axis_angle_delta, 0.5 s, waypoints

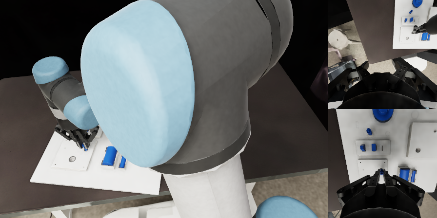R 372 177 54, 0 -1 -100, -27 -96 1, 11. L 299 430 251, 0 0 -100, -26 -96 0, 85. Camera -127 -14 708, 67 -8 -74, -15 -99 -2

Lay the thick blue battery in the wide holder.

right position: 0.1 0.0 -0.2; rotation: 0.77 -0.63 0.07 0.4; gripper: 0.0
left gripper: 8.5
